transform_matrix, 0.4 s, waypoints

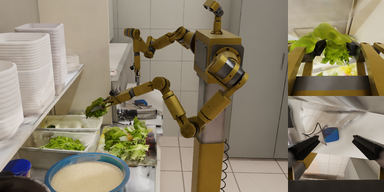R 364 -462 89, -1 1 -100, 0 -100 -1, 91. L 647 211 194, 86 -30 -42, -33 -94 0, 51. Camera 556 1836 842, -10 -93 -34, -99 10 0
right matrix: 1.000 -0.004 -0.014 0.364 -0.004 -1.000 0.010 -0.462 -0.014 -0.010 -1.000 0.089; gripper: 0.091
left matrix: 0.393 -0.332 0.857 0.647 -0.142 -0.943 -0.300 0.211 0.909 -0.004 -0.418 0.194; gripper: 0.051

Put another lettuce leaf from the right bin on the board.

right matrix: 1.000 -0.005 -0.013 0.365 -0.005 -1.000 0.010 -0.462 -0.013 -0.010 -1.000 0.089
left matrix: 0.426 -0.108 0.898 0.578 -0.048 -0.994 -0.096 0.227 0.903 -0.002 -0.429 0.191; gripper: 0.050
